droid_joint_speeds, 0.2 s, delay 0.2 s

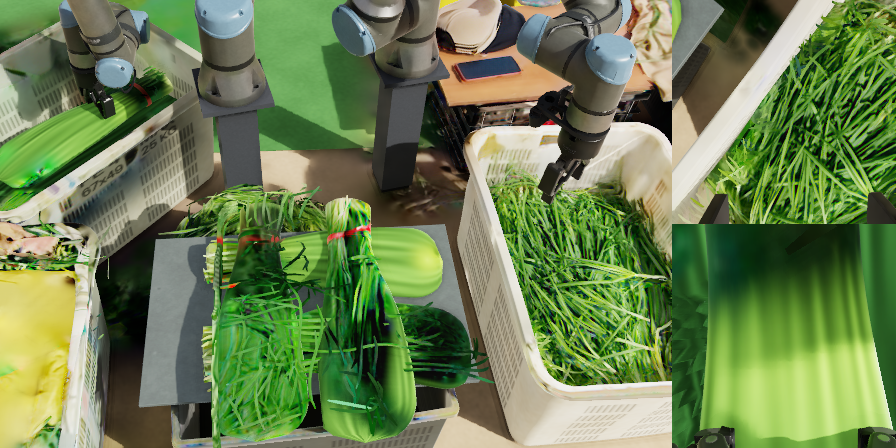R joints -193 -137 -142 12 92 140, -197 -531 227, 3 -2 -100, 88 47 2, 64. L joints -63 -105 -112 -52 89 -182, 532 324 497, 0 0 -100, -47 88 0, 88. Camera 1280 -354 1481, -61 19 -77, 27 96 3

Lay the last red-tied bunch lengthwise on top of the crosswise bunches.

[0.00, 0.02, 0.01, -0.03, 0.00, 0.00, 0.72, 0.00, 0.00, 0.00, 0.00, 0.00, 0.00, 0.00]
